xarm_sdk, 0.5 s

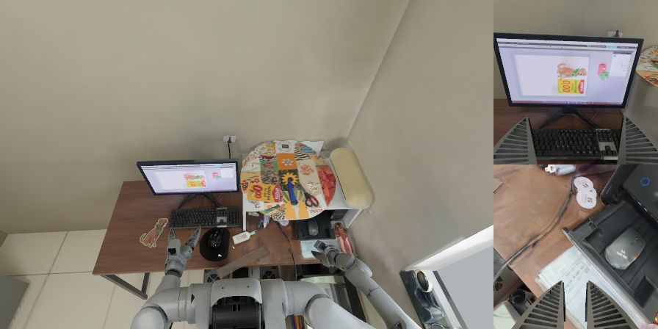R 318 -420 90, 50 14 -86, 67 -69 27, 30. L 364 247 328, 93 -3 -37, -2 -100 3, 119. Camera -126 -26 1398, 63 -3 -77, -5 -100 -1
right.set_servo_cartesian([318.4, -420.4, 89.6, 162.2, -26.0, 52.5])
right.set_gripper_position(209)
left.set_servo_cartesian([364.2, 246.6, 328.4, 175.3, -68.5, 3.3])
left.set_gripper_position(844)

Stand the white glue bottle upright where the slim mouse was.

right.set_servo_cartesian([339.3, -346.0, 89.2, 160.3, -20.3, 65.7])
right.set_gripper_position(211)
left.set_gripper_position(843)
